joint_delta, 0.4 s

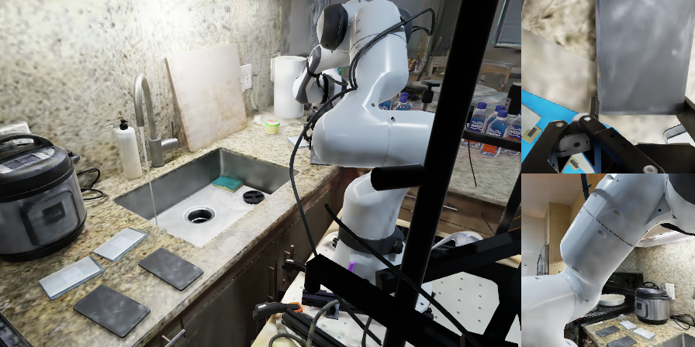R joints -67 44 5 -92 -6 136 12, 317 -613 5, -1 0 -100, 94 34 -1, 75. Camera -89 639 577, 42 -78 -47, -88 -48 0

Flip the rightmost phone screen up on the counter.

R499488501482505506498486
